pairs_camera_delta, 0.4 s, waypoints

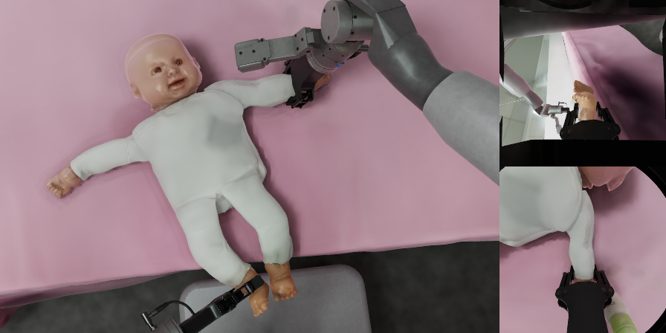R 72 -140 1049, -29 23 93, -13 -97 20, 43. L 4 196 981, 81 -50 31, -22 24 95, 42. Camera 1018, 0 -20 -98

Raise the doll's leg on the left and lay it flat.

R: position x=-1 y=-1 z=-5 rotation rx=+0.3 ry=+1.5 rz=-0.3 grip=-7 | L: position x=+2 y=-1 z=-10 rotation rx=-2.6 ry=+1.3 rz=-0.2 grip=-7
